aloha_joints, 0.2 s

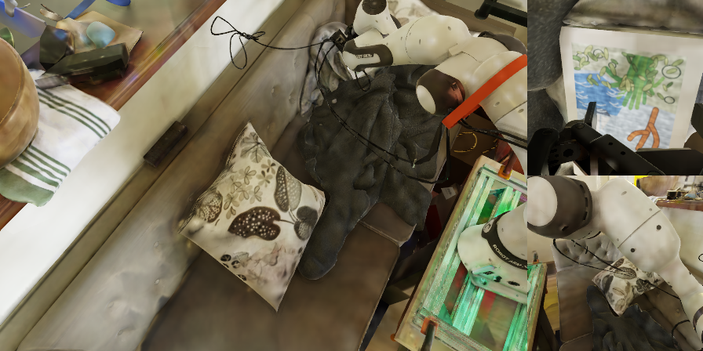R joints -31 83 -18 -52 0 153 81, 613 -569 189, 12 -40 -91, 91 -32 26, 87. Camera 340 496 1188, 25 -37 -89, -83 -55 0
[-0.541, 1.445, -0.306, -0.903, 0.007, 2.675, 1.421, 1.00]

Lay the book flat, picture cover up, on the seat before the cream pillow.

[-0.545, 1.466, -0.307, -0.860, 0.004, 2.664, 1.414, 1.00]
